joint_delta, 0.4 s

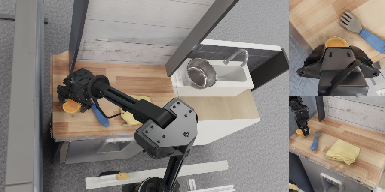R joints 36 21 18 1 50 63, 272 188 36, -1 -1 -100, -50 -87 1, 50. Camera -3 250 720, 38 -35 -86, -13 -94 32

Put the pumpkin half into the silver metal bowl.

R501512502502487500497
